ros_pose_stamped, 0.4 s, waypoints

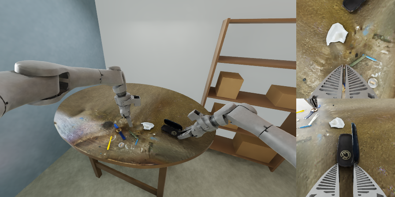R 447 -194 18, 35 49 -80, 81 -58 0, 41. L 491 137 61, 6 -14 -99, -98 -21 -3, 5. Base. Camera -110 25 609, 87 0 -50, 1 -100 1
right_pose: {position: {x: 0.4473, y: -0.1937, z: 0.0182}, orientation: {x: -0.844, y: -0.432, z: -0.281, w: 0.145}}
right_gripper: {position: 0.0408}
left_pose: {position: {x: 0.4908, y: 0.1368, z: 0.0614}, orientation: {x: 0.775, y: -0.628, z: 0.067, w: 0.034}}
left_gripper: {position: 0.0045}
base: {forward: 0.0000, left: 0.0000, turn_left: 0.000}

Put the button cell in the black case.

right_pose: {position: {x: 0.4473, y: -0.1937, z: 0.0185}, orientation: {x: -0.845, y: -0.432, z: -0.281, w: 0.146}}
right_gripper: {position: 0.0349}
left_pose: {position: {x: 0.4900, y: 0.0474, z: 0.0631}, orientation: {x: 0.804, y: -0.582, z: 0.107, w: 0.053}}
left_gripper: {position: 0.0000}
base: {forward: -0.0001, left: 0.0001, turn_left: 0.000}
